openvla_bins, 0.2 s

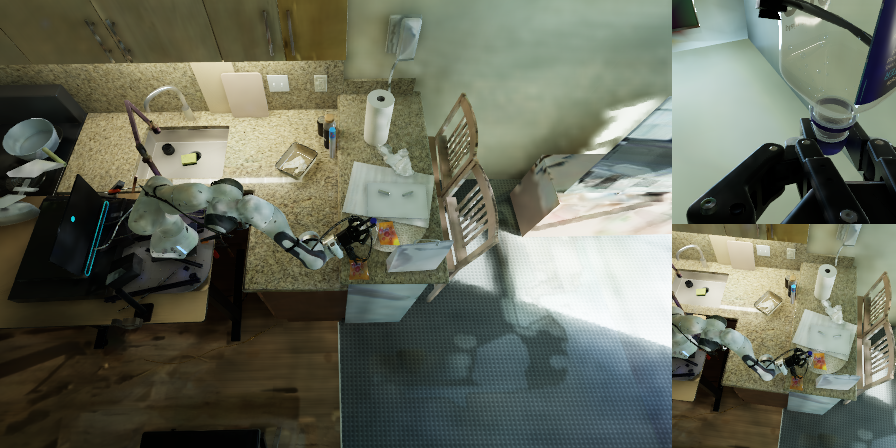R 156 -7 1518, 84 -51 -15, -42 -81 42, 29. Camera 1644, 0 -45 -89

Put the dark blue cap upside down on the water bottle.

128 128 128 128 128 128 0
